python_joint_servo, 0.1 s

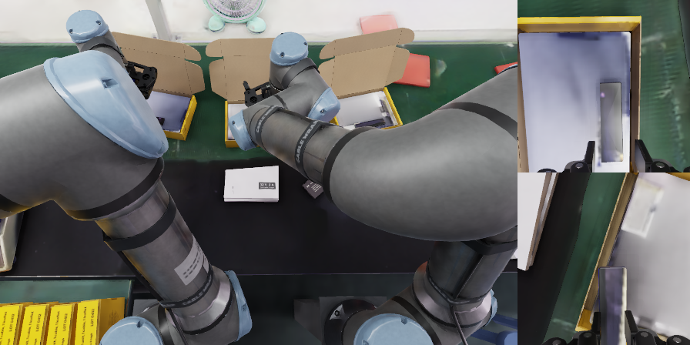R joints -61 -118 -109 -43 90 279, 558 -59 91, 0 0 -100, 94 34 0, 24. L joints -65 -121 -101 -48 90 -233, 606 354 103, 0 0 -100, -98 21 0, 38. Camera 105 10 903, 35 -1 -94, -1 -100 1
right.servo_j([-1.059, -2.058, -1.904, -0.755, 1.572, 4.868])
right.gripper.move(0.024)
left.servo_j([-1.135, -2.106, -1.771, -0.832, 1.575, -4.073])
left.gripper.move(0.038)

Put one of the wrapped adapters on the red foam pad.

right.servo_j([-1.177, -1.940, -2.138, -0.639, 1.570, 4.435])
right.gripper.move(0.008)
